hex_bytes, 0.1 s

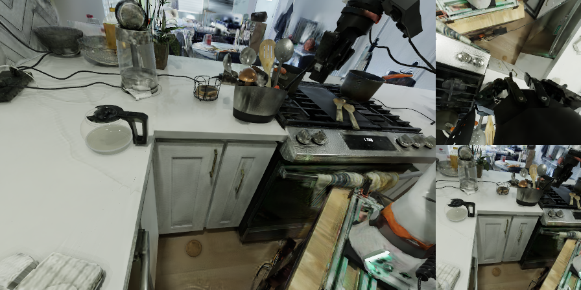R 286 123 484, -22 97 -11, -82 -25 -52, 37. Camera 379, 10 63 77, 99 -15 0

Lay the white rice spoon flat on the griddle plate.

7F46B97877ED7E290E933
